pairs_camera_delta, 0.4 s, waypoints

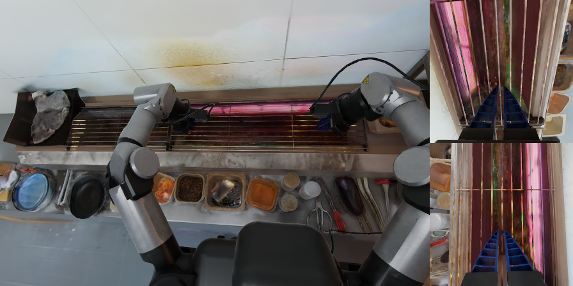R 398 -63 881, -22 27 94, 6 -95 29, 11. L -95 -68 981, 33 30 90, -7 95 -30, 11. Camera 1054, -19 -30 -94

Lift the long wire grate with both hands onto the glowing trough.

R: position x=+8 y=-4 z=-41 rotation rx=+1.5 ry=+0.2 rz=+0.1 grip=+15 | L: position x=-13 y=-5 z=-40 rotation rx=+1.3 ry=+0.4 rz=-0.2 grip=+14
